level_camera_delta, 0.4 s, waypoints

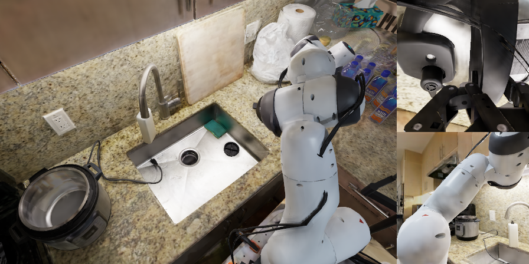R 401 806 777, -40 91 11, -28 -1 -96, 28. Camera 889, 0 80 59, 100 0 0

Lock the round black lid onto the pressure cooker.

R471416475500500501473
